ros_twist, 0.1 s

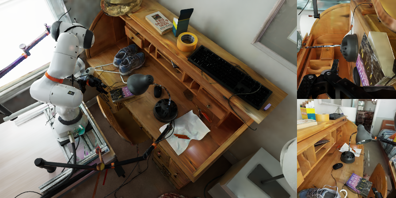R 271 134 235, 37 -92 -8, -5 7 -100, 89. Camera 85 -674 1446, 28 42 -86, 83 -56 0

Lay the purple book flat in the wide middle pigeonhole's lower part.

twist: {linear: {x: -0.002, y: 0.001, z: -0.024}, angular: {x: 0.00, y: 0.00, z: 0.00}}
gripper: {position: 0.089}
